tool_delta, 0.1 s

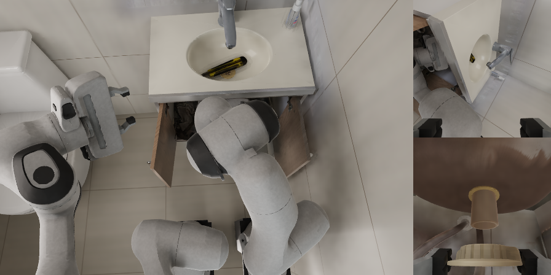R 60 911 534, 15 -50 85, 99 1 -17, 57. L -195 559 273, 77 34 54, 1 -85 52, 66. Camera 1199, -2 94 33, 100 2 0

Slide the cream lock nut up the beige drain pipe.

R502500510502499500459 L500500500500500500503
